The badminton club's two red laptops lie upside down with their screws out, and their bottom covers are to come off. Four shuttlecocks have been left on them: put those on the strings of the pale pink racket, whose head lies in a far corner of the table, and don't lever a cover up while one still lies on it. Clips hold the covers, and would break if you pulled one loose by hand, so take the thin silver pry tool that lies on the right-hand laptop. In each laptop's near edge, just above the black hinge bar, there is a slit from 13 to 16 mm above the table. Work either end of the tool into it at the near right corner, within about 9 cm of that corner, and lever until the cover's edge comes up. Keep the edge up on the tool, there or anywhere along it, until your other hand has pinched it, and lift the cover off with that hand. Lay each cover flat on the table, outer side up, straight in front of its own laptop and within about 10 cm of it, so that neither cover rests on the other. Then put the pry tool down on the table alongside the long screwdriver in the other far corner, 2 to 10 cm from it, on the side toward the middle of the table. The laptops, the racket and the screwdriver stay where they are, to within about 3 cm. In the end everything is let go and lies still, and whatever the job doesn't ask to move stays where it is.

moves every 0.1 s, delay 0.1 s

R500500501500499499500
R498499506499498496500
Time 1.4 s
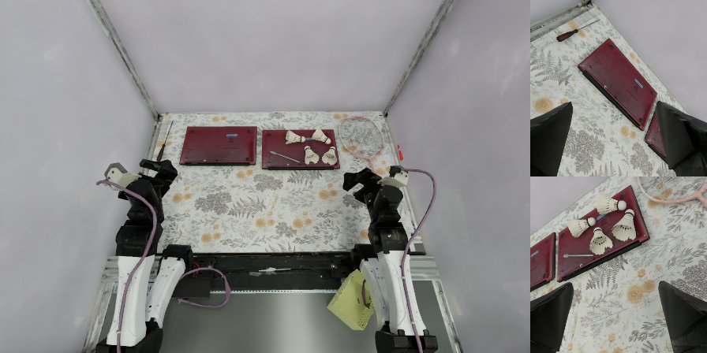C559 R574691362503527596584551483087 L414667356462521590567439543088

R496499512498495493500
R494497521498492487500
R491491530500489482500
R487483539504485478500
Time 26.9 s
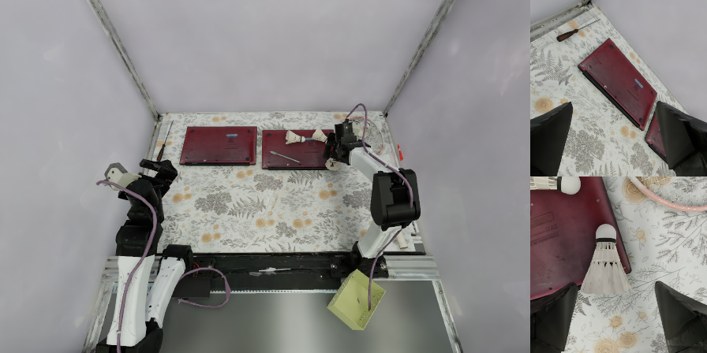C559 R571723406519576563595500470079 L414667356462522590567439543088

R494497494
R495497495
R495497495
R494498493501502499500
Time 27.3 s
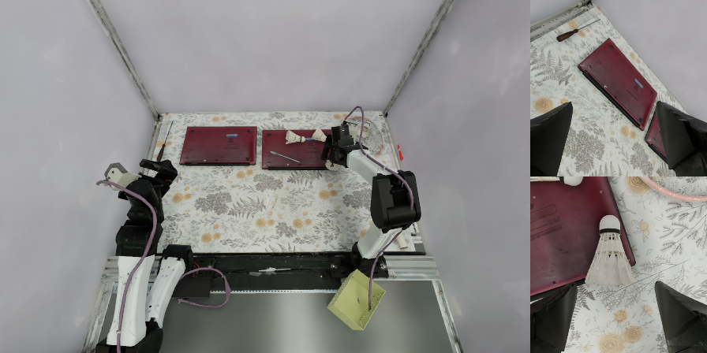C559 R570724404520575562595500469079 L414667356462522590567439543088

R493498493
R495497495
R497497497
R499497498
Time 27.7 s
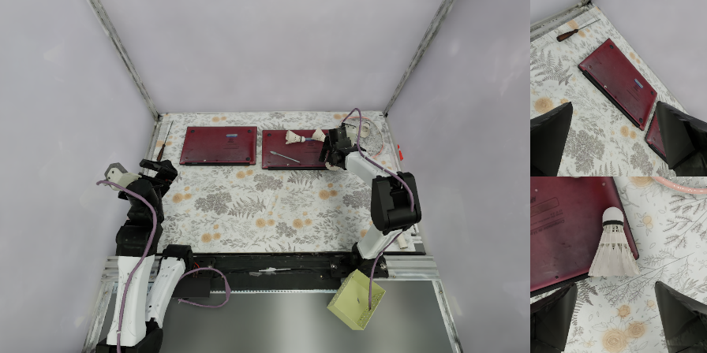C559 R568724402521575563595501468079 L414667356462522590567439543088

R500497499
R500497499
R499497499
R499497499
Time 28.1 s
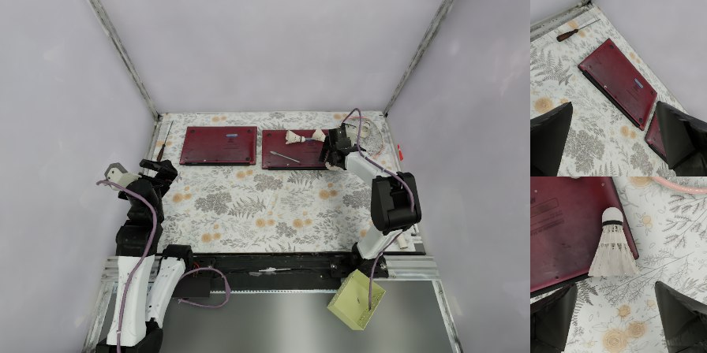C559 R568723402521575563595500467079 L414667356462522590567439543088

R499498499
hold
hold
hold
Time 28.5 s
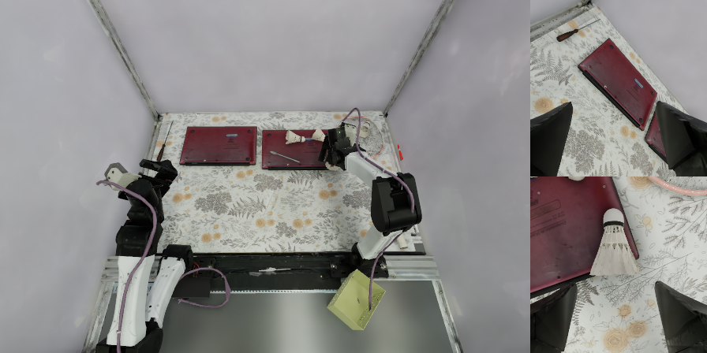C559 R568723402522574563595500467079 L414667356462522590567439543088

hold
hold
R500501499
R500501499
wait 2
R501510502
R502519505
R502526507
R502529509
R501530510
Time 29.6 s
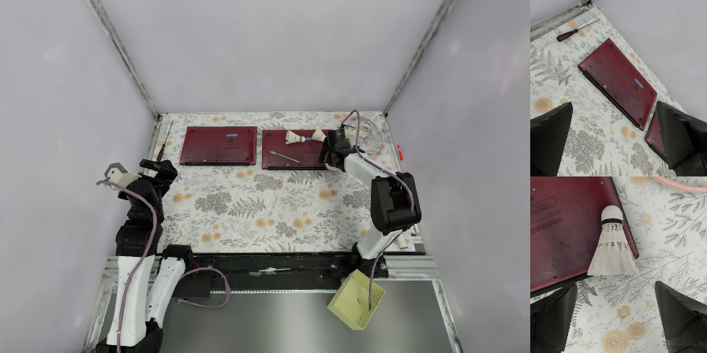C559 R568726402522574563594500467079 L414667356462522590567439543088

R501526510
R501518509
R501516509
R502516508
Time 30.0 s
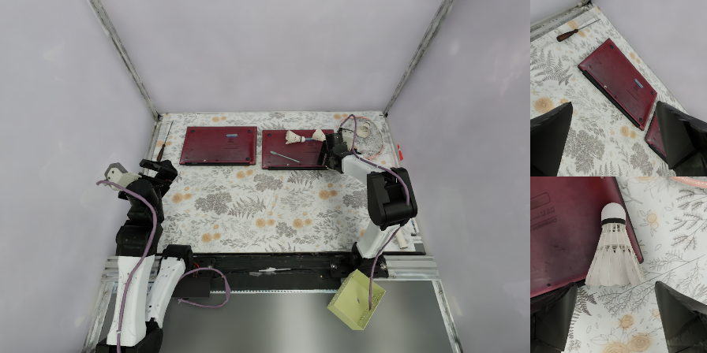C559 R568731403522574563594500467079 L414667356462522590567439543088

R502518507
R503521505
R503519504
R503517504
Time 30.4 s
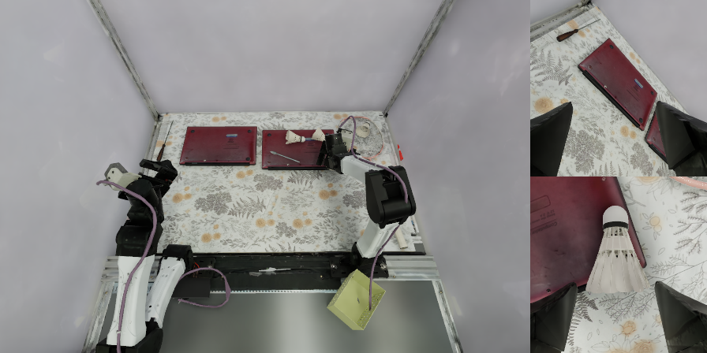C559 R568733404522574564594500467079 L414667356462522590567439543088

R502515505
R502513505
R502513504
R502512503499499500494
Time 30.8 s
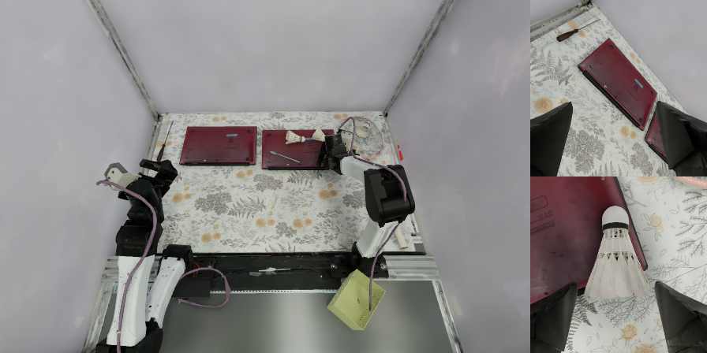C559 R568734405522574564594500467079 L414667356462522590567439543088

R502511503499499500494
R502511502499499500488
R503511502498499500488
R502510501498499500488
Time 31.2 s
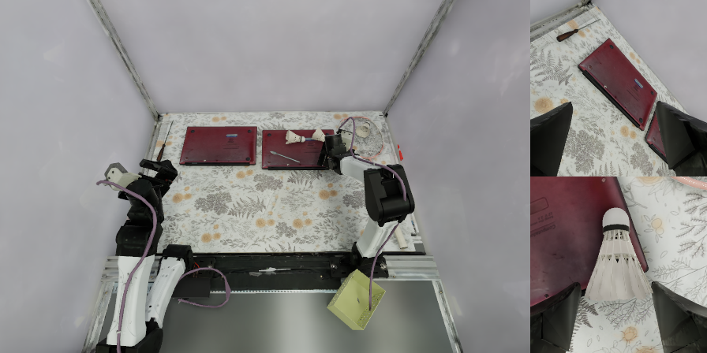C559 R568735405522574564594501467069 L414667356462522590567439543088

R501507501499499500488
R498502501500498501488
R497499501501499501488
R498499500500499501488
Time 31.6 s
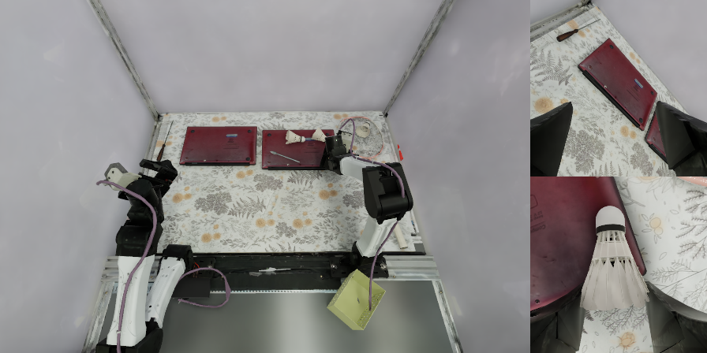C559 R569737405523574563594499467055 L414667356462522590567439543088

R498499500500499501488
R498499500500499501494
R498499500500500501494
R498499500500500501494
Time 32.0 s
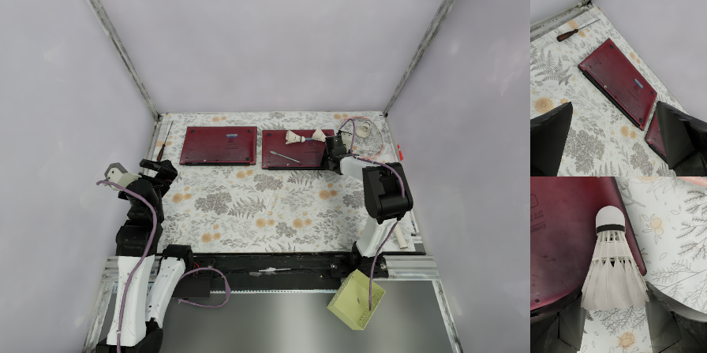C559 R569737405522574563594500467054 L414667356462522590567439543088

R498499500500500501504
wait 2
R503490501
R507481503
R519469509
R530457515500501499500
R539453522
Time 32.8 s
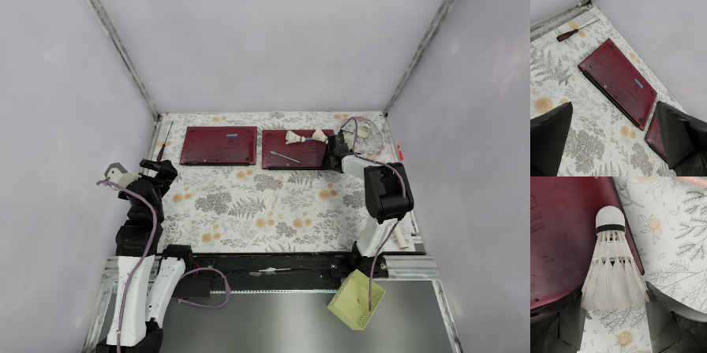C559 R572735406521576561594501467054 L414667356462522590567439543088

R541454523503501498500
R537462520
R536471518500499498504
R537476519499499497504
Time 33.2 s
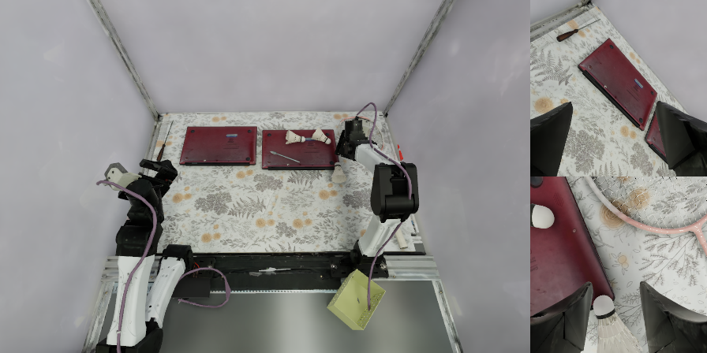C559 R584724414522574563593503464047 L414667356462522590567439543088

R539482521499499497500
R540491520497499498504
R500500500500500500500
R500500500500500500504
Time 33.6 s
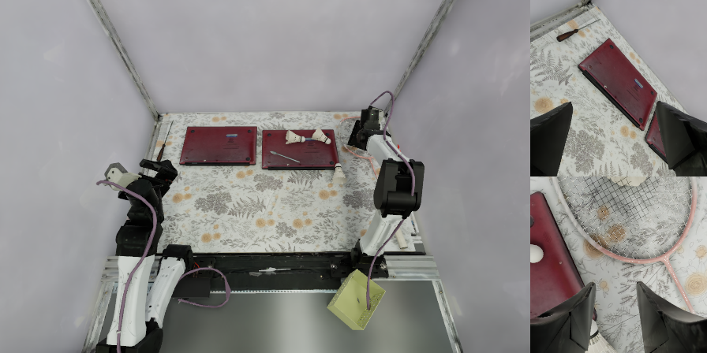C559 R596719420524573564592503462039 L414667356462522590567439543088

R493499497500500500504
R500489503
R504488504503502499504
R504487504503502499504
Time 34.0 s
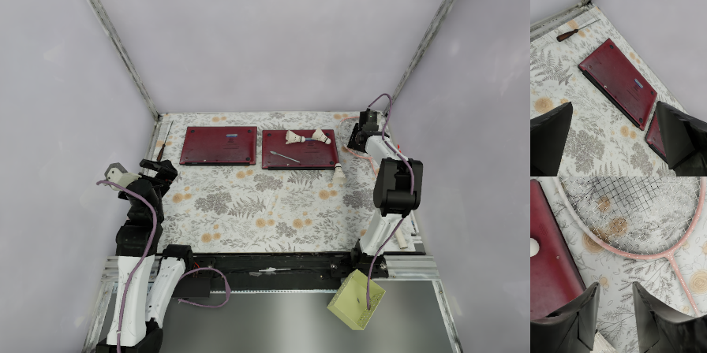C559 R592722419522575562593502464033 L414667356462522590567439543088

R505487504503502499500
R505487504503502499504
R504488504503502499500
R504489504503502499504
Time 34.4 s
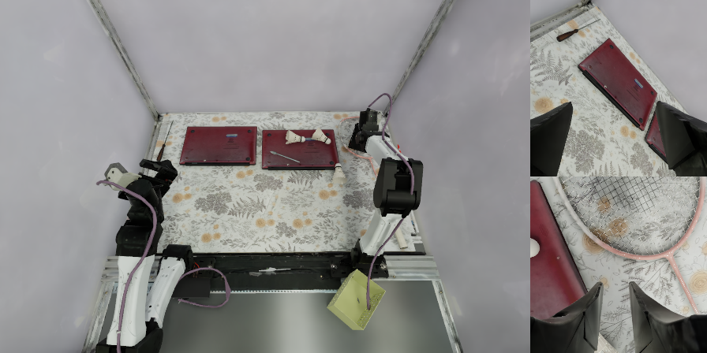C559 R593721419522574563593503464024 L414667356462522590567439543088

R503491502502501499504
R503493500
R503495500501501499504
R502495499501501499504
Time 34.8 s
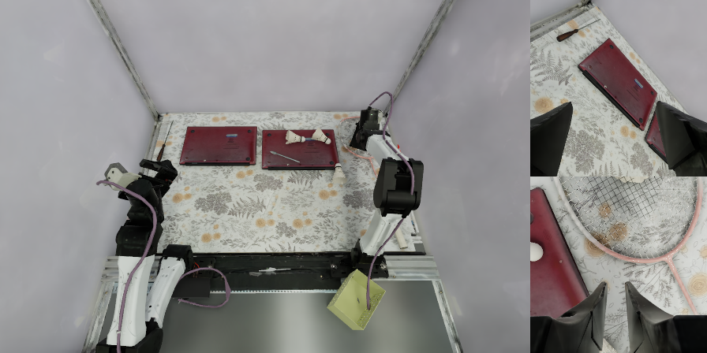C559 R593720420522574564593503464017 L414667356462522590567439543088

R501497499
R501498499500500499504
hold
R500502500500500500504
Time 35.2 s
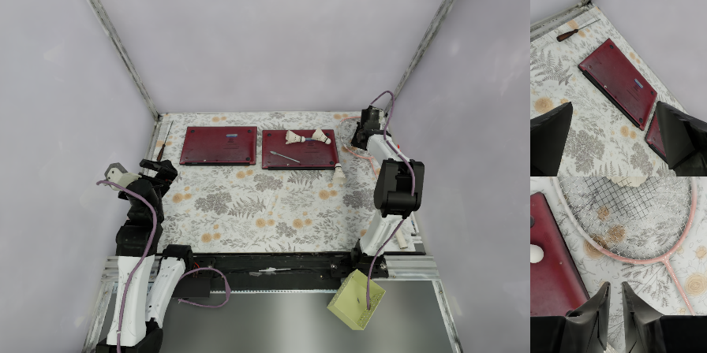C559 R594719420523573564593503463009 L414667356462522590567439543088

R499503500499500500504
R499502500
R499502500500500500504
R499502500500500500504
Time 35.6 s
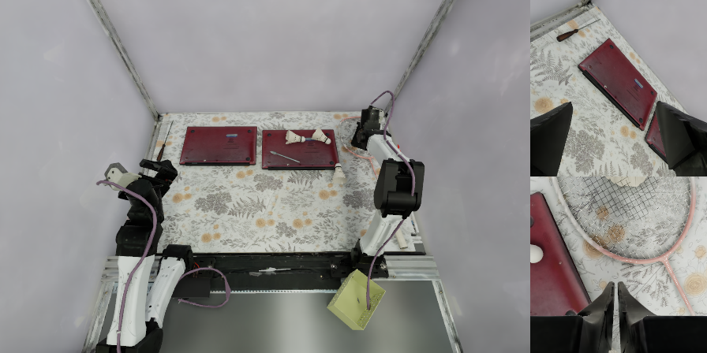C559 R594719420524573564593503463002 L414667356462522590567439543088

R499502500
R499502500500500500504
hold
R495501494502497497540
R491500487505493495540
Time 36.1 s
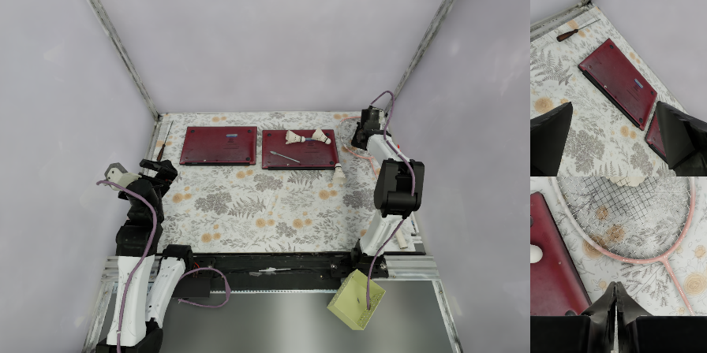C559 R594719420524573564593502463008 L414667356462522590567439543088

R486499477508489491540
R480494472511484487540
R477489474514482484540
R477488477516480483530
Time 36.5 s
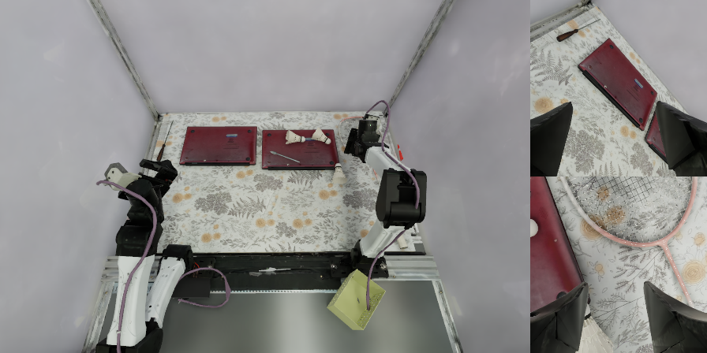C559 R589719409522567571596497473077 L414667356462522590567439543088

R479490479516481482510
R481494480516481482500
R482497482516481482500
R482498483516480482500
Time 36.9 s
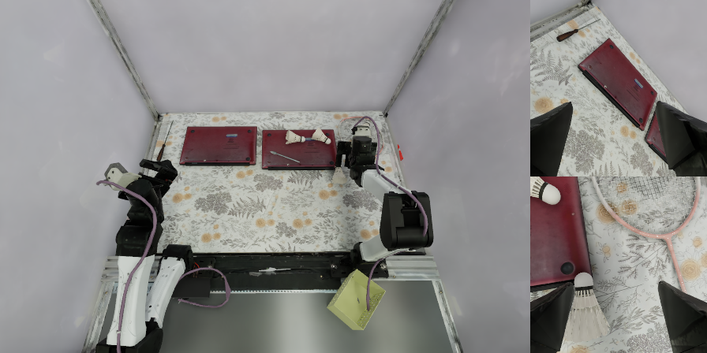C559 R583718400517554582598486489086 L414667356462522590567439543088

R482498484517480482500
R481497485516480483500
R484495492513484487500
R484494494512485488500
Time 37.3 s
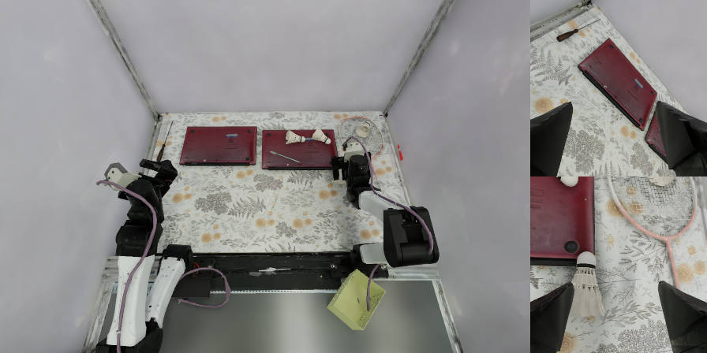C559 R579720392512542590596471500086 L414667356462522590567439543088

R485495495511486490500
R484500491510486490500
R485501491508487492500
R487499496507489494500
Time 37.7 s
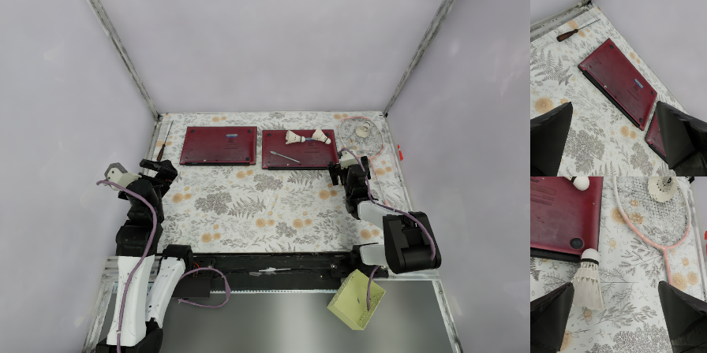C559 R577720390507534594593463506086 L414667356462522590567439543088

R488498496506490494500
R488499495506490494500
R487502492505489494500
R486503491505489494500
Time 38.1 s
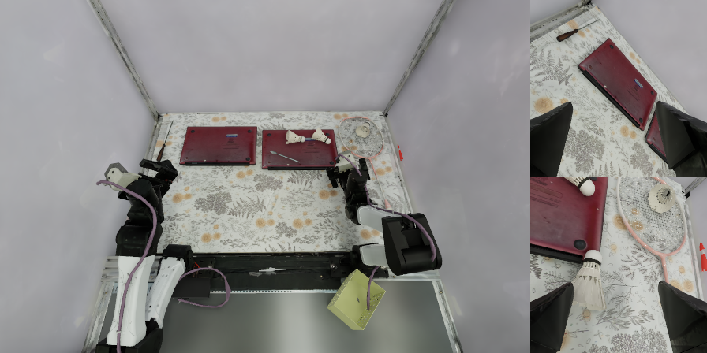C559 R576719389504529596591459508086 L414667356462522590567439543088

R487502494504490495500
R489501496503492497500
R491501498502493498500
R492502498501494498500
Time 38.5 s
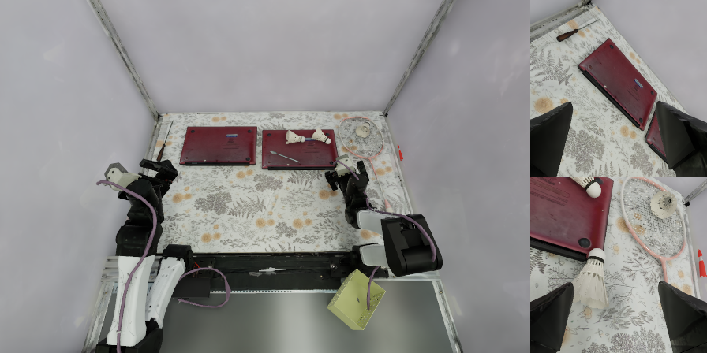C559 R575719388501526597589456511086 L414667356462522590567439543088

R492504497500495498500
R493505497500495498500
R494505497500496499500
R495504498500497499500
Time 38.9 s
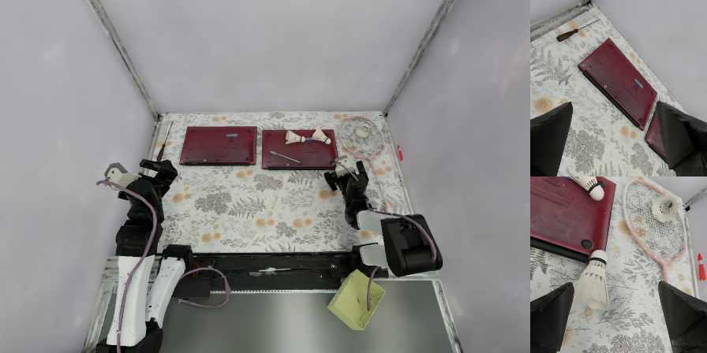C559 R574719387499525597588455513086 L414667356462522590567439543088

R497502500
R498502500
R500503500
R501504500
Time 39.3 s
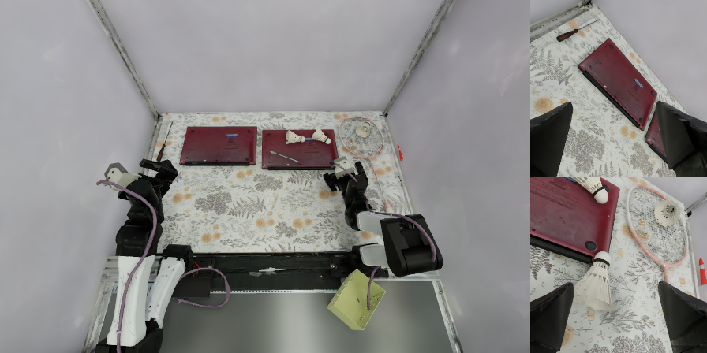C559 R573719387497524597588454514086 L414667356462522590567439543088

R501503500
R501502500
hold
hold
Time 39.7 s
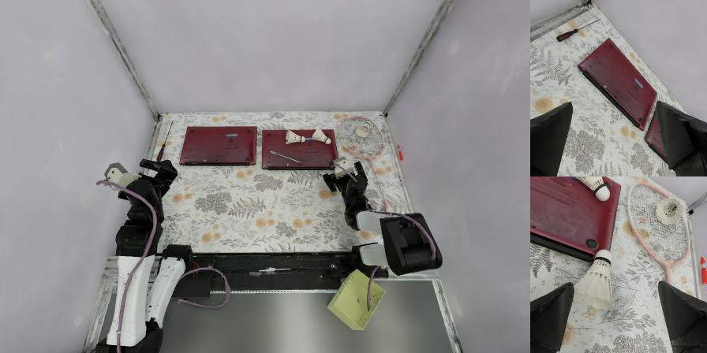C559 R573720387497525597588454515086 L414667356462522590567439543088

R499508500498500500500
R498517501496500500500
R497526502495500500500
R497527502495501500500
R498519502
R498512504500501501500
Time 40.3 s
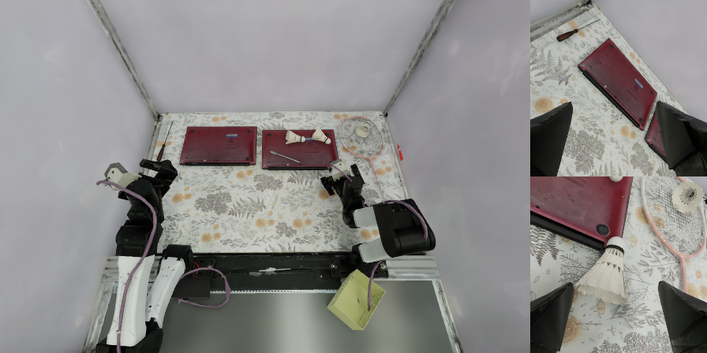C559 R571730387496534594587455520086 L414667356462522590567439543088

R500507505502501501500
R501506505503502501500
R501505505503502501500
R501502504503502501500
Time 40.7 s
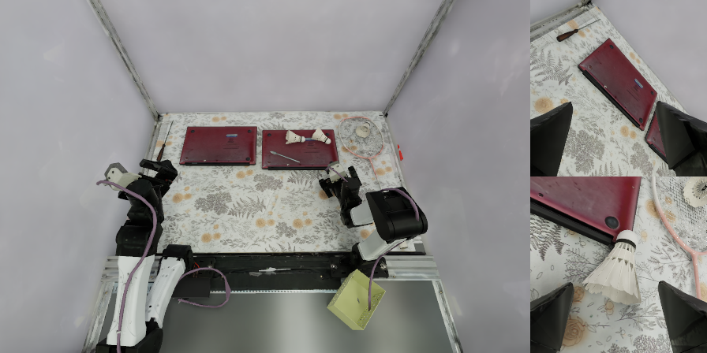C559 R571734388496535594587455521086 L414667356462522590567439543088

R501501503503502501500
R501501503503502501500
R502504503502502501500
R502504502
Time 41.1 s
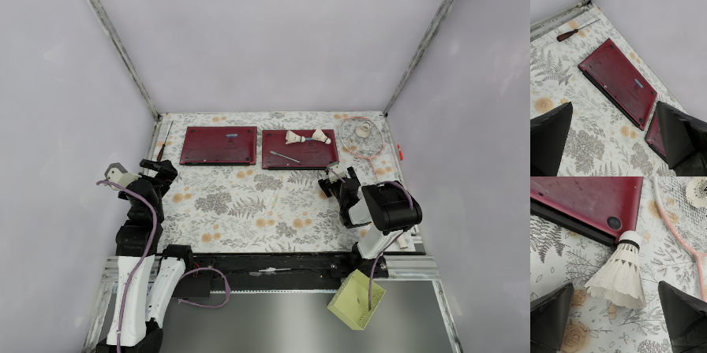C559 R571736389496534594587455520086 L414667356462522590567439543088

R502501502502502501500
R502498501502502501500
R502498501
R503498500501502501494
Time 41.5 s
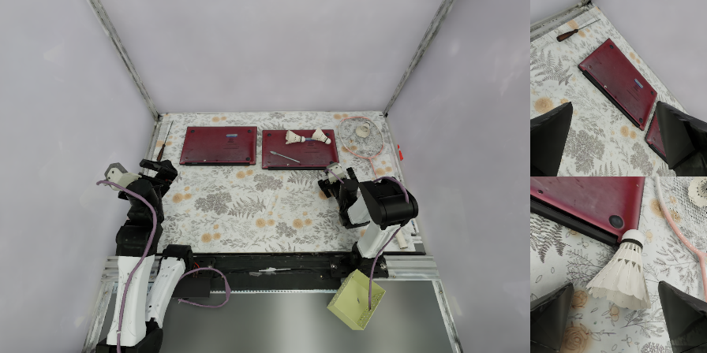C559 R571736389495533594587455520086 L414667356462522590567439543088

R503499500501502501494
R502499500501502501488
R503499500501502501488
R502500499500502501488
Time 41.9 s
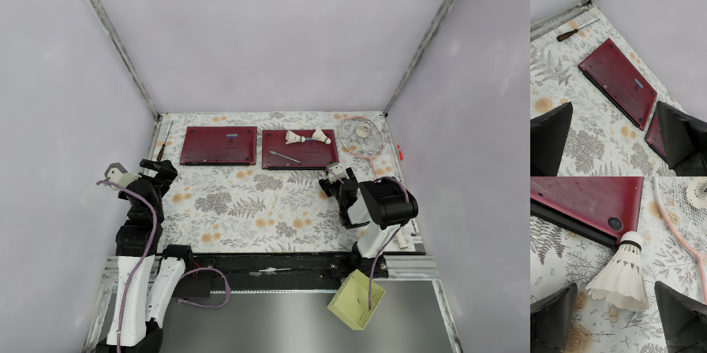C559 R571736389495532595587455519076 L414667356462522590567439543088

R502501499500502501488
R502501499500501501488
R501501500500501500488
R501501500500500500488
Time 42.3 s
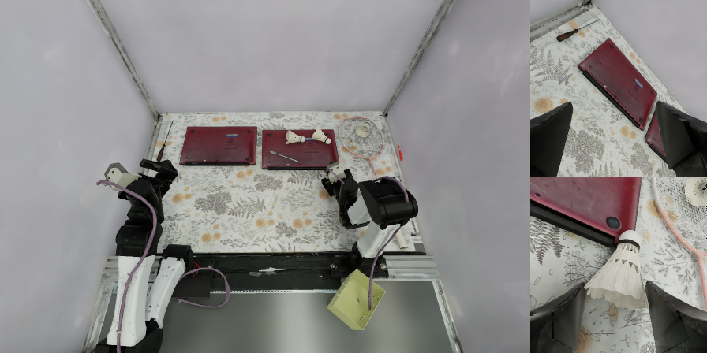C559 R571736389496532595588455518057 L414667356462522590567439543088

R500500500500500500488
R500500500500500500488
R500500500500500500488
R500500500500500500494
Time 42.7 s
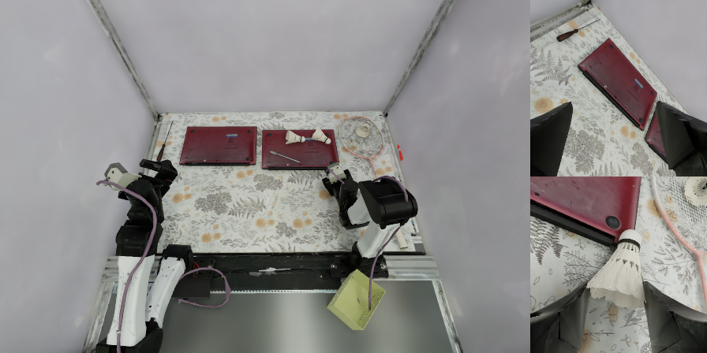C559 R571736389497532595588455518053 L414667356462522590567439543088

R500500500499500500494
R500500500499500500494
R500500500499500500504
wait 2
R500497500
R500494500
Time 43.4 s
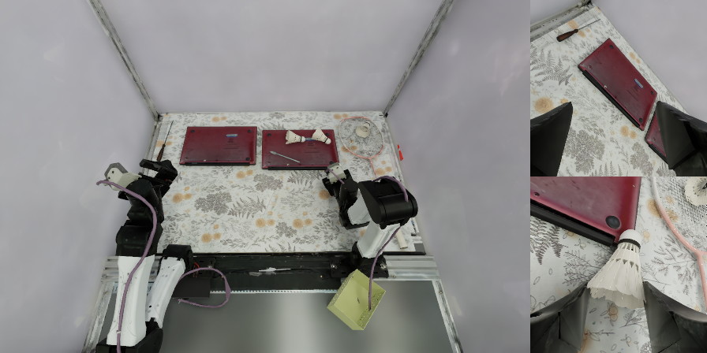C559 R571736389497532595588455518053 L414667356462522590567439543088

R500490500
R500486502
R499485502
R499484503
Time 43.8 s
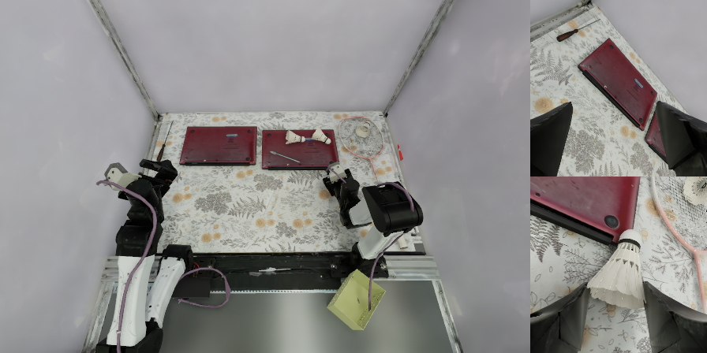C559 R571734388497533594588456519053 L414667356462522590567439543088

R498489504
R499492505
R499494506
R499493507
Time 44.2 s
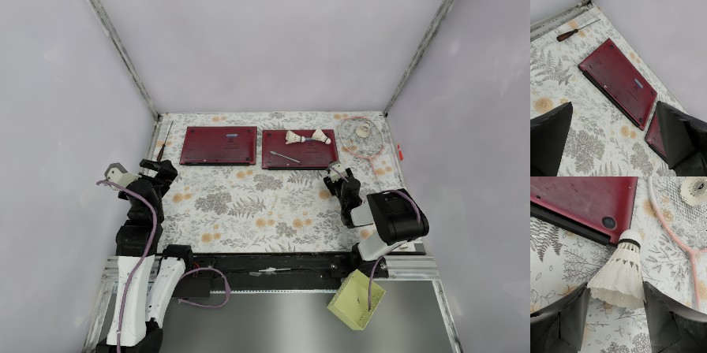C559 R572733387497535594588456519053 L414667356462522590567439543088

R499492508503500500500
R499491507504500500500
R499494504
R500496502
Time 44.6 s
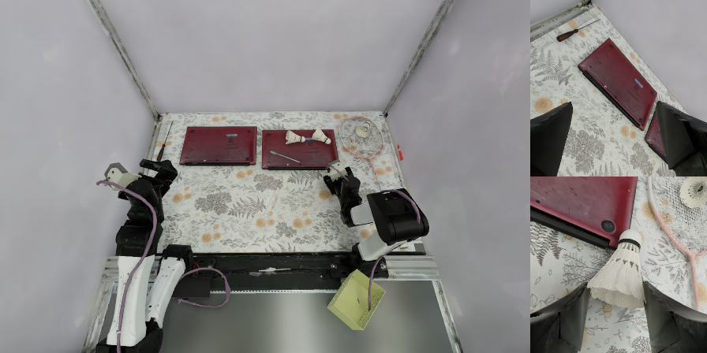C559 R571732389497534594588456519053 L414667356462522590567439543088

R500496502
R500498501
hold
hold
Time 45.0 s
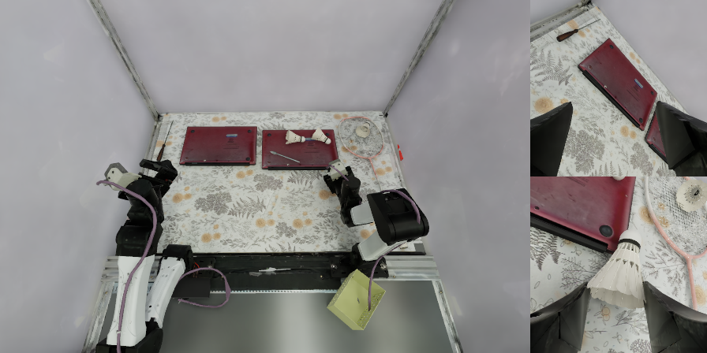C559 R571730389497531595588456517053 L414667356462522590567439543088

R500503499
R500504499
R500504498
R500502499
